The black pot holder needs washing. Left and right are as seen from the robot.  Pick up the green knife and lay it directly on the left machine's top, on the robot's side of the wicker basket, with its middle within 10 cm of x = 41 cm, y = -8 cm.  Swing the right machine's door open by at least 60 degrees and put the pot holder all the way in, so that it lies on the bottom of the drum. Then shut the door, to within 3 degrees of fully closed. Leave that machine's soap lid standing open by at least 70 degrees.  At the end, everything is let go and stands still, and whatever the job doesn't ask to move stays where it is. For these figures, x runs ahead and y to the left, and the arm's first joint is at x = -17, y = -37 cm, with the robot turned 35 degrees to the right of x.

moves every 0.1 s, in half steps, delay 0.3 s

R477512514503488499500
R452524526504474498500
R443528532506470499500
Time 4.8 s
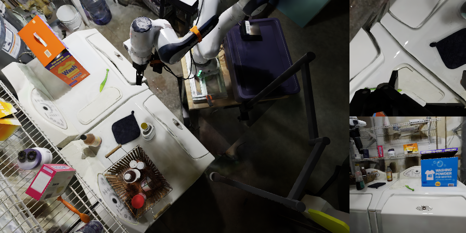C575 R455724364482598489495488401083e573652428

R426534540506466499492
R419536540507462497492
R425530535506464499494
R419530536506462499500
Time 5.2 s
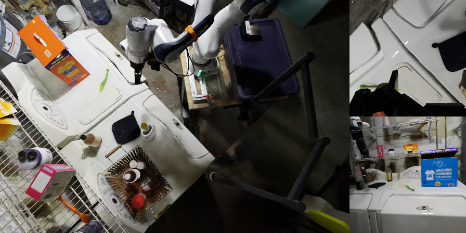C575 R450728368484598489507490401081e568650428

R416530538507460500500
R425524535507464500500
R419526536508462498492
R416528538508458498492
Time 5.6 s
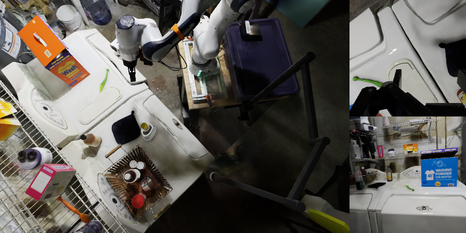C575 R441733373487598488522491403074e559648428

R422526535507462500493
R417530539507462500500
R412532543507460500500
R422526540507464500500
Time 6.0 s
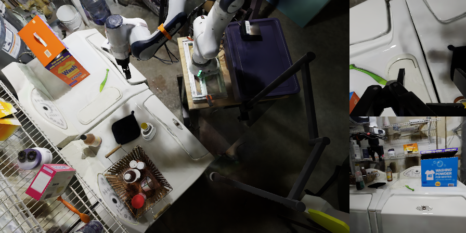C575 R431738379491599489542494409066e547647426

R416528541507462500492
R412530543507460500492
R422526540507464500494
R418530542507462500500
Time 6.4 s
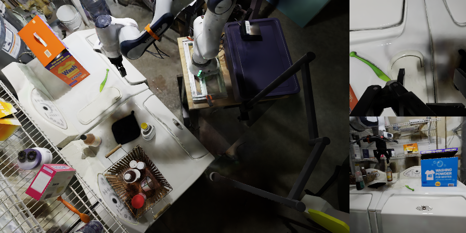C575 R421744384494599490557495418064e536647425

R414532544508460498500
R423528541508462498500
R420530543508462498483
R417532546509460497483
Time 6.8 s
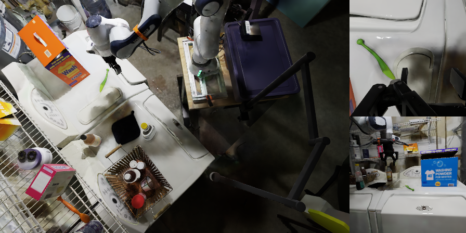C575 R412748389495600491569497428058e527649424

R427526543508464498486
R424528544509462497494
R422530547508458495500
R431526541508462495500
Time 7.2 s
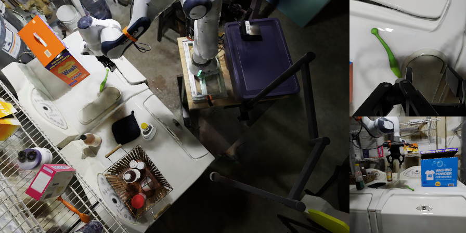C575 R402753394497600494581499442044e516652423

R427534539508458495500
R426540537509454497500
R430556526508462495500
R437568516507474497500
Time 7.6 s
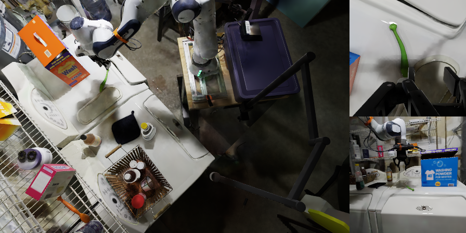C575 R393758400498600496591500458041e506656423

R447568508505484496500
R458562499503490499500
R467550493502492501500
R473538490501494503500
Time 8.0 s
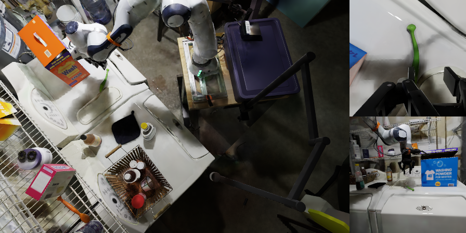C575 R384769403501600499596499473041e496663422

R480528490
R482522491
R484516492
R484514495
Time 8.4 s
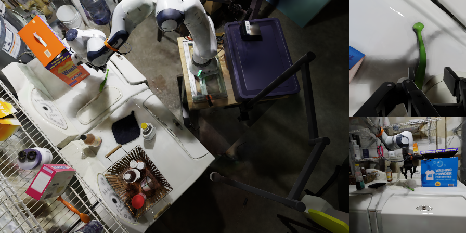C575 R382777401502600499597498475041e491667421

R484514495
R484514495
R487514494
R486510496
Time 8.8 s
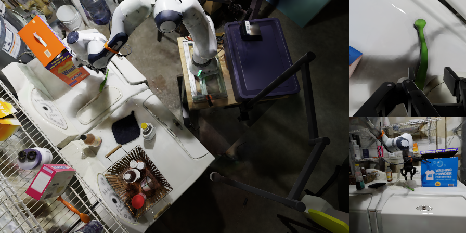C575 R381780400502600499597498475041e489669421

R487504498
R487500498
R488496500
R488496500
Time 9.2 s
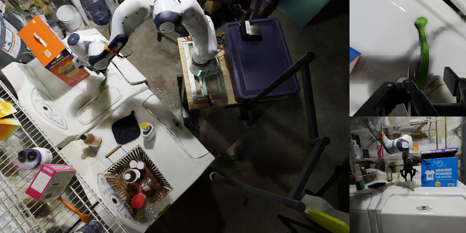C575 R381782399502600499597498476041e488669421

R490498501
R493500500
hold
hold
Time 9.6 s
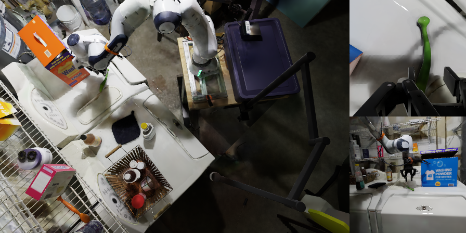C575 R380782399501600499597499477041e488670421

hold
hold
hold
hold
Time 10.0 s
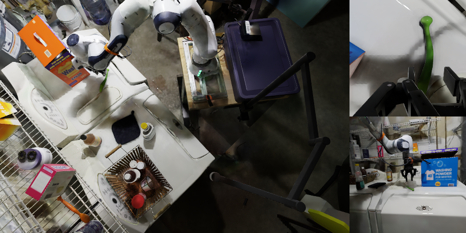C575 R379782399500600500597499477041e487670421

R504524491
R505544484
R508548484
R509552487
R511548490
R510538495
R510532499
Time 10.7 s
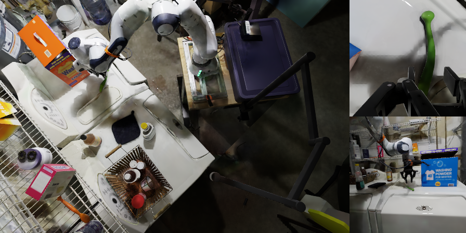C575 R379787397500600500597500477041e486672420

R509526501
R511522502
R511516502
R511514502
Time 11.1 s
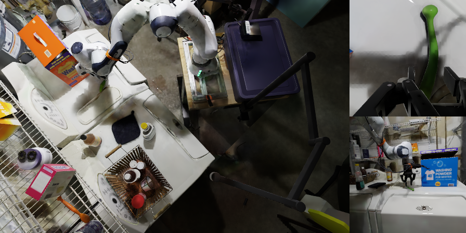C575 R379793396500600500597499477041e484674419

R511516502
R511518502
R511520502
R511514502
